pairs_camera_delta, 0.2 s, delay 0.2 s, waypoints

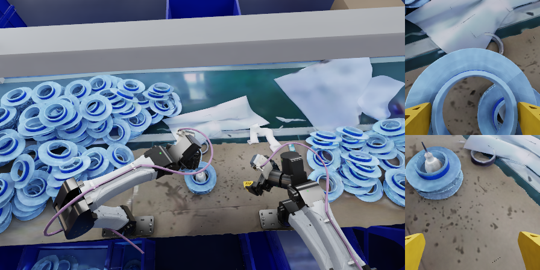R 191 146 857, -65 -6 76, 53 -75 40, 89. L -69 73 871, 13 -9 99, 96 24 -11, 78. Camera 956, -2 -48 -88

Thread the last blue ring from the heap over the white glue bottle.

R: position x=+0 y=+1 z=-1 rotation rx=-0.1 ry=+0.2 rz=+0.0 grip=+1 | L: position x=+52 y=+41 z=-19 rotation rx=+1.1 ry=+10.3 rz=+10.3 grip=-11
